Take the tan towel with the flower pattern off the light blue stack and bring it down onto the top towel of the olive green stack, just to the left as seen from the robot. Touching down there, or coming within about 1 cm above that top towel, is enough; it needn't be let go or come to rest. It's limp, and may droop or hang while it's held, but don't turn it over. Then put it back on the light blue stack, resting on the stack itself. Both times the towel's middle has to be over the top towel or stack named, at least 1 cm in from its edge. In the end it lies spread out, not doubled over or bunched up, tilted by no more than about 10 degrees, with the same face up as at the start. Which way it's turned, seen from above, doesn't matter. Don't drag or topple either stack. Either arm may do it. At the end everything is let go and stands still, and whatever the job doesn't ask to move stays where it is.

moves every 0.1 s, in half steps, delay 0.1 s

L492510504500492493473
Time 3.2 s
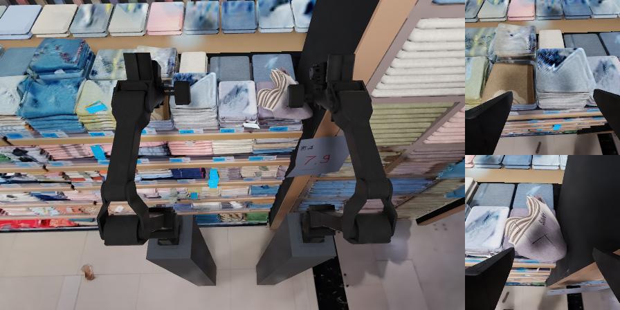C561 R560650389498565576600498503085 L447647388501563578600498500087

L487520508497486486474
L474540516493470471488
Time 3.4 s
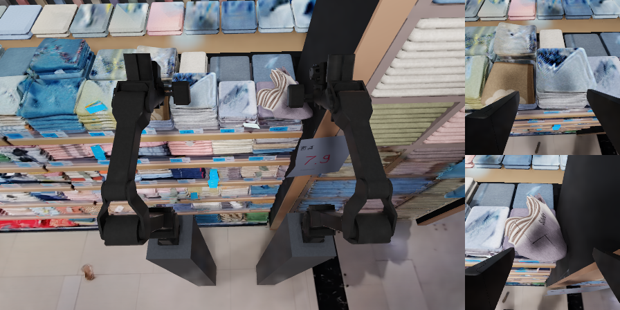C561 R560650389498565576600498503085 L447648389501563577600495503061

L464554521494458459509
L451574530491444448500
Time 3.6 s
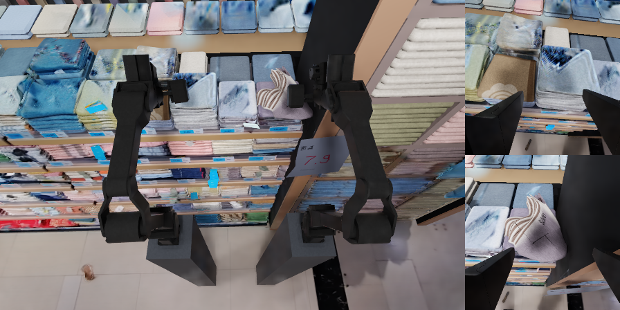C561 R560650389498565576600498503085 L445650390500565576599489510063

L446580533489438442500
L439584536489432437500
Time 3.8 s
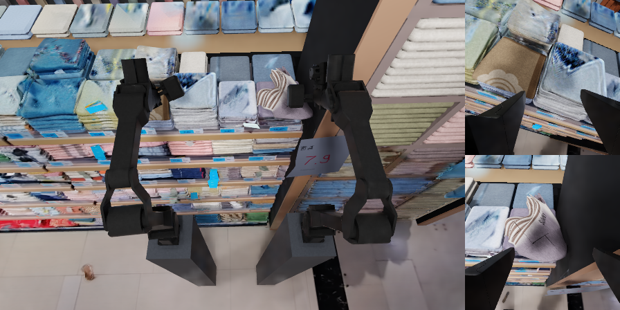C561 R560650389498565576600498503085 L440657393496567574592473529059

L439590536490430433500
L442588536490432436500
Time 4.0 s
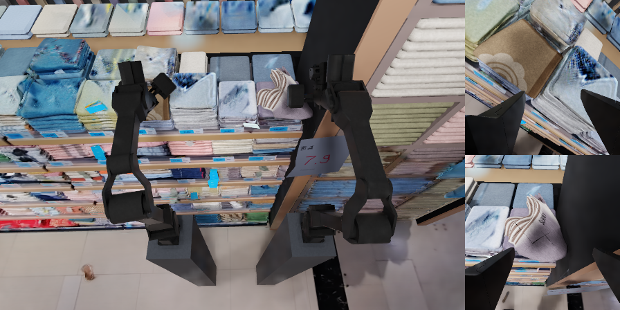C561 R560650389498565576600498503085 L433668397494572569569453556059

L445584535489434437500
L450572531491442446500
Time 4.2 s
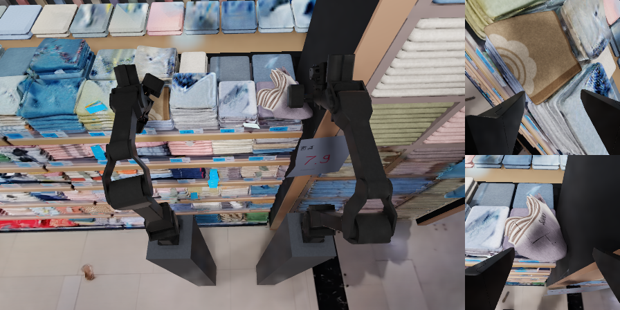C561 R560650389498565576600498503085 L428675400494575566547444568059

L455564527492448451500
L469544520495464465500
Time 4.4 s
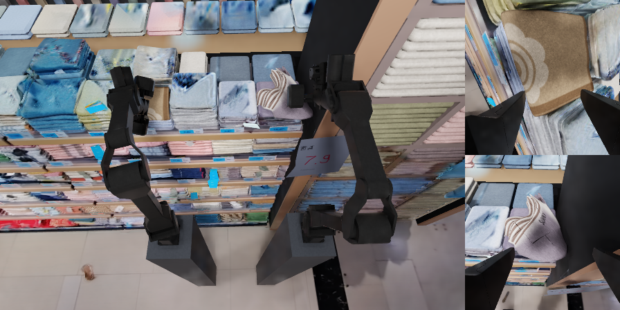C561 R560650389498565576600498503085 L422685404495579561515441579059

L481528514497476476500
L493510507500490490500
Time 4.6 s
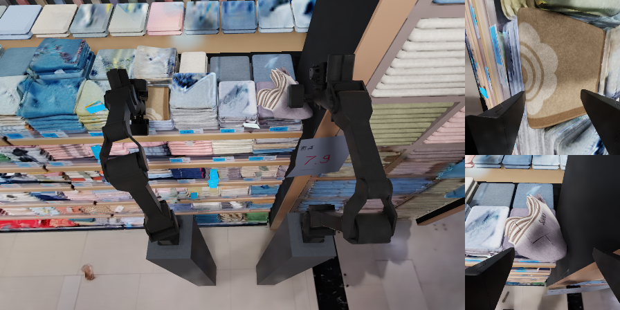C561 R560650389498565576600498503085 L420689405497581559500441581059

L496504502
hold
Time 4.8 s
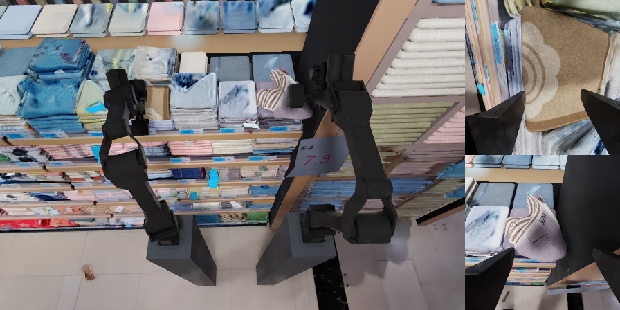C561 R560650389498565576600498503085 L419690406498581558495442581059

hold
L498514499496500499506
L498526499491500499506
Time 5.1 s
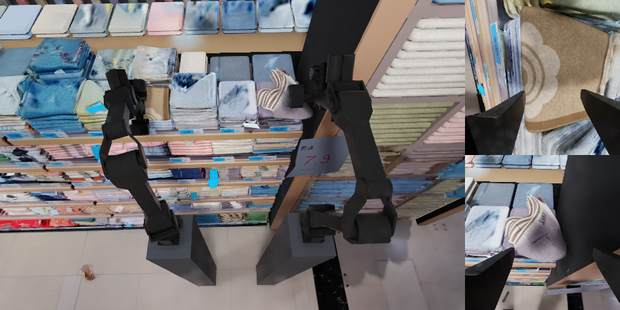C561 R560650389498565576600498503085 L419690406498581558495442581060

L498540499491500499500
L498544499494500501500
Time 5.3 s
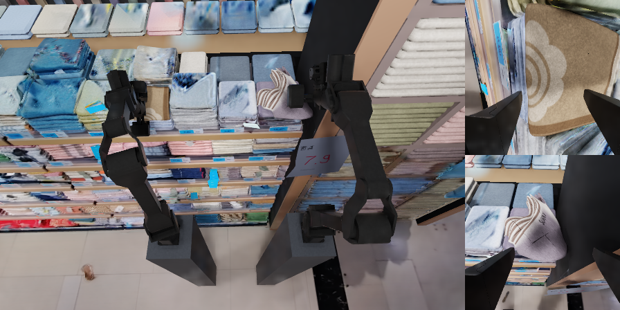C561 R560650389498565576600498503085 L419694406499583555494445583066

L500538500
L500530500
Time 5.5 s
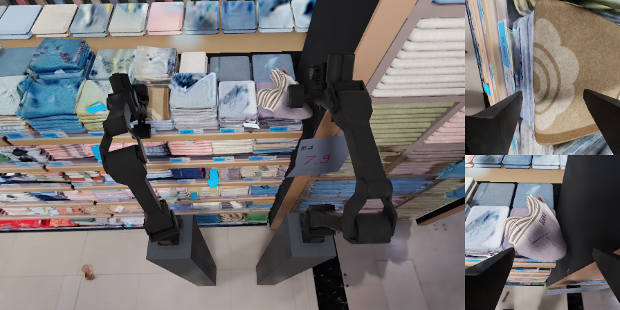C561 R560650389498565576600498503085 L419698406498584554495446584065

L500516500
L498512499
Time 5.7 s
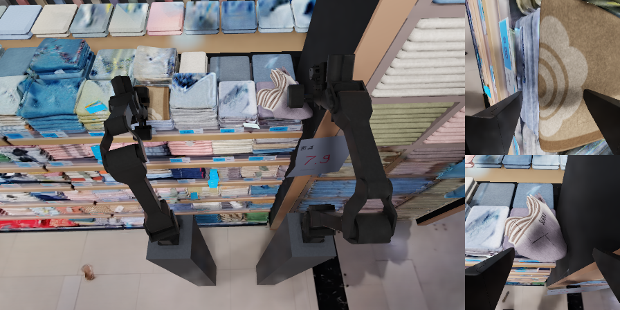C561 R560650389498565576600498503085 L419700406498584554495446584065

L499508497
L499504497
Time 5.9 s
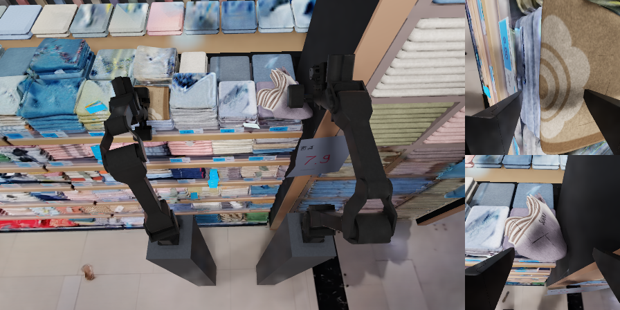C561 R560650389498565576600498503085 L419700406498584555495445584065

L499504497
hold
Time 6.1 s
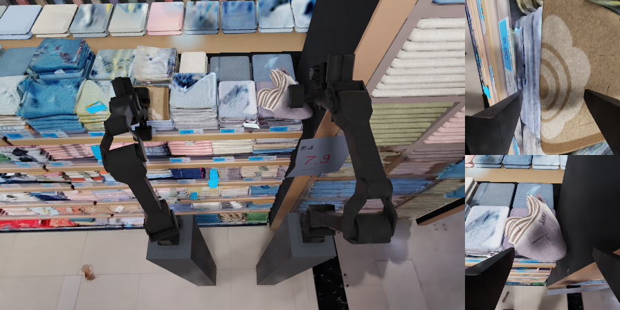C561 R561650389498565576600498503085 L419701406498584555495445584065

L501504498
hold
L498500492
L500498486
L501500474
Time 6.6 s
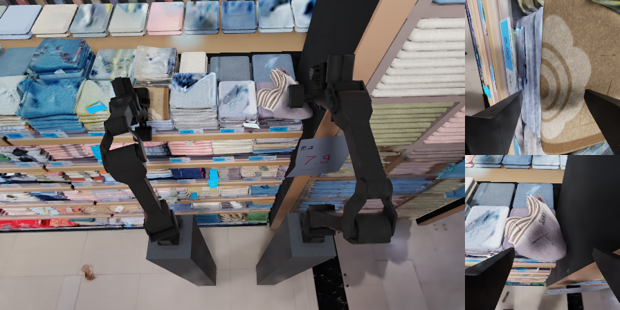C561 R561650389498565576600498503085 L419701405498584555495445584065

L501500467
L500502471
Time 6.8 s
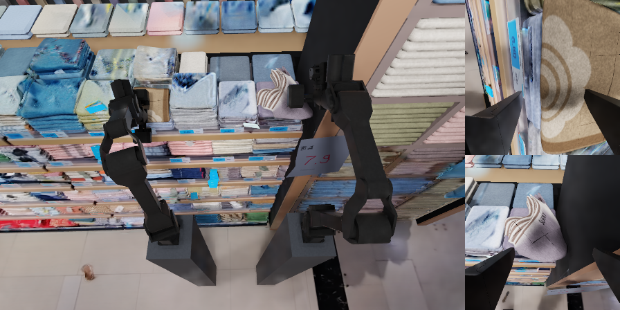C561 R561650389498565576600498503085 L419700403498584554495445584065

L500502478
L502492489512500501500
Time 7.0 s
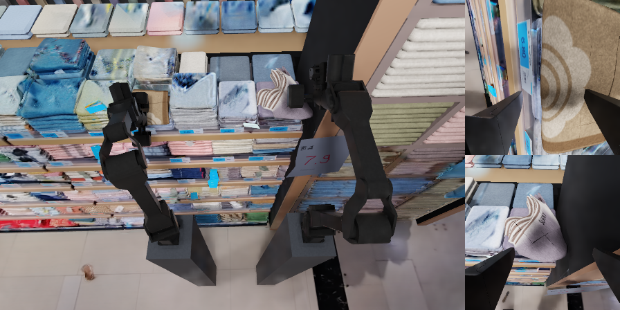C561 R561650389498565576600498503085 L419700400498584555495445584065

L499484497524500500500
L499488504536500500495
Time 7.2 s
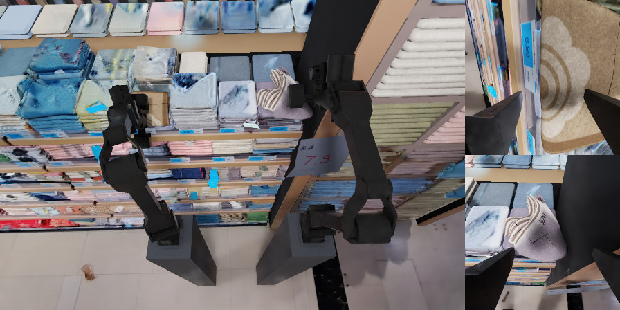C561 R561650389498565576600498503085 L419700398498582558495442581065

L499492509542500502495
L500496510558500503491
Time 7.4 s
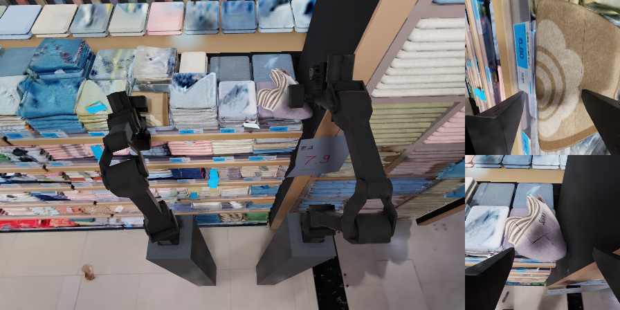C561 R561650389498565576600498503085 L419699399498576565495435576061

L501496513572500505491
L500496510570500504491
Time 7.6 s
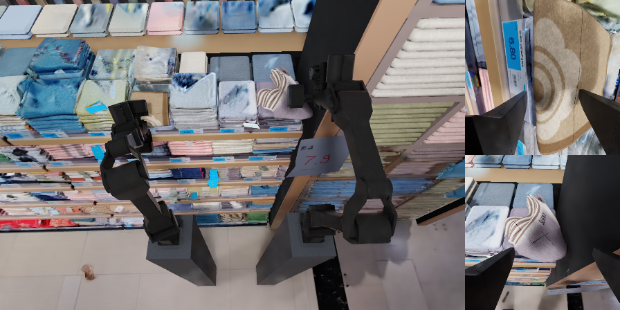C561 R561650389498565576600498503085 L419700400497558582496418557051

L500494507561500503500
L499492504535500502491
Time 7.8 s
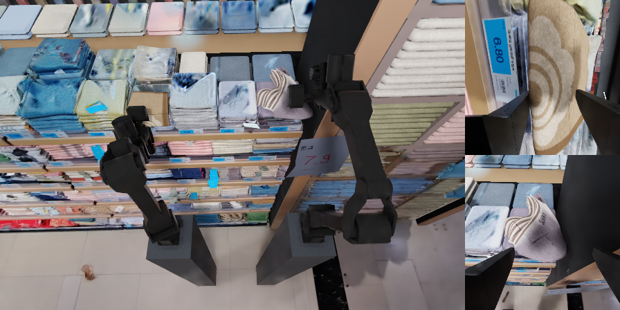C561 R561650389498565576600498503085 L419699401495541591497409541048

L500490500512500501491
L502494501500500500495
